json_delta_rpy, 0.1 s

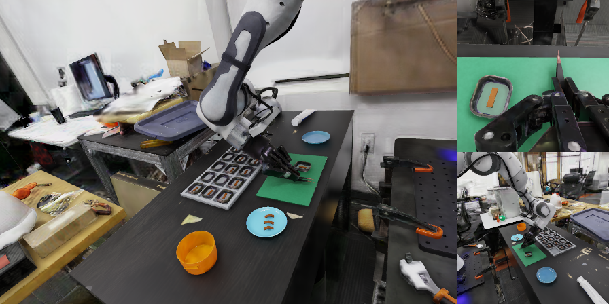R 426 -10 31, -75 0 -66, -1 100 1, 10. Camera 225 530 450, 54 -70 -47, -84 -50 -22

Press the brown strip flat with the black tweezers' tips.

{"arm": {"position": {"x": -0.1, "y": 0.3, "z": 0.3}, "grip": 0.00}}
